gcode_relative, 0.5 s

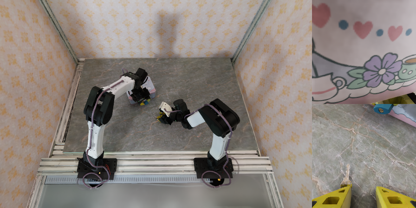R 290 -31 13, 34 74 -58, 90 -44 -4, 25. L 369 60 49, 1 -30 -95, 40 -87 28, 23. Camera -162 6 963, 49 -1 -87, -1 -100 1

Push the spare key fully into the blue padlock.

T1 G91 G1 X-6.5 Y9.6 Z-4.5 A-0.1 B0.0 C0.0 S24.5
T2 G91 G1 X0.0 Y0.0 Z0.0 A0.0 B0.0 C0.0 S0.0
